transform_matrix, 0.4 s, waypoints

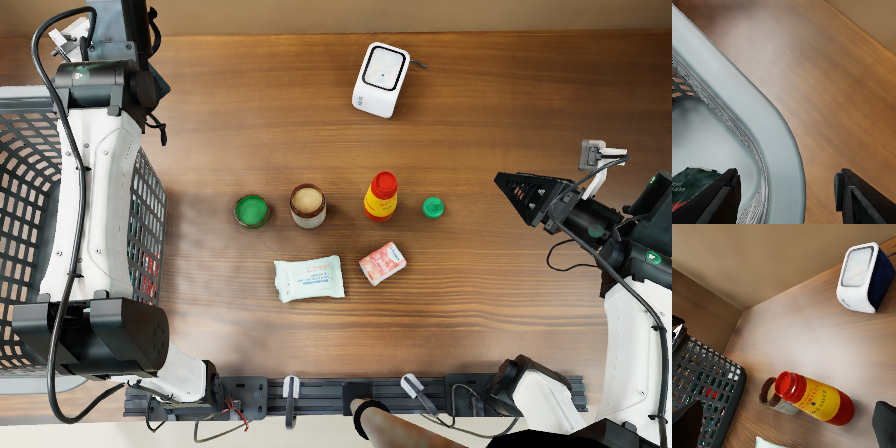R 299 -230 257, 67 70 -26, 32 -58 -75, 90. L 426 346 292, 46 47 -75, 71 -71 -1, 44. Camera 27 34 908, 31 0 -95, -1 -100 0
right matrix: 0.676 0.315 0.666 0.299 -0.417 -0.581 0.699 -0.230 0.607 -0.750 -0.262 0.257; gripper: 0.090
left matrix: 0.538 0.705 0.462 0.426 0.529 -0.709 0.466 0.346 0.656 -0.006 -0.755 0.292; gripper: 0.044

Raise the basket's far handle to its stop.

right matrix: 0.676 0.315 0.666 0.299 -0.417 -0.581 0.699 -0.229 0.607 -0.750 -0.262 0.257
left matrix: 0.549 0.705 0.449 0.420 0.529 -0.709 0.466 0.346 0.647 -0.018 -0.762 0.287; gripper: 0.033
